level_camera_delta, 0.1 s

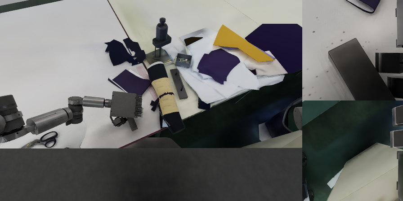R 800 499 343, -40 91 8, -51 -30 81, 64, tips -107 -38 151, -135 -104 151, -114 -126 153, -51 -80 41, -35 -101 42. L -132 719 288, -18 96 20, 78 1 63, 29, tips -110 52 144, -120 100 138, -88 108 138, -47 84 40, -29 104 40. Base. Head 0 61. Camera 763, -1 88 48, 100 1 0

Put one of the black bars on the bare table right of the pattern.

R500500500500500500497t500500500i500500500m500500500r500500499l500500500 L500518498500501501491t500500500i501499500m501499500r500500501l500500500 B500500500 E500500
